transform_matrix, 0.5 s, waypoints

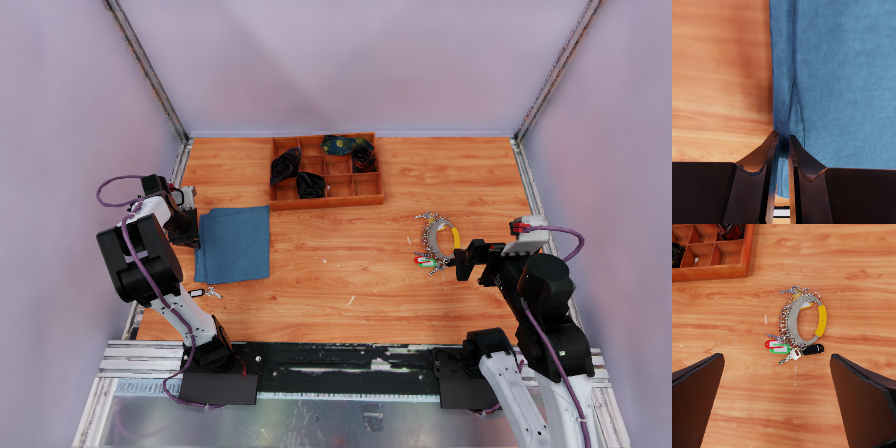R 176 -271 263, 94 15 -32, 12 -98 -13, 88. L 308 432 33, 31 -2 -95, 12 -99 6, 9. Camera -174 2 954, 51 3 -86, 2 -100 -2
right matrix: 0.332 0.119 0.936 0.176 -0.083 -0.984 0.155 -0.271 0.940 -0.129 -0.316 0.263; gripper: 0.088
left matrix: 0.944 0.120 0.308 0.308 0.133 -0.991 -0.021 0.432 0.303 0.061 -0.951 0.033; gripper: 0.009

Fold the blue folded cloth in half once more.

right matrix: 0.331 0.119 0.936 0.176 -0.083 -0.984 0.155 -0.271 0.940 -0.129 -0.316 0.263
left matrix: 0.940 0.123 0.318 0.309 0.127 -0.992 0.009 0.437 0.316 0.032 -0.948 0.054; gripper: 0.000
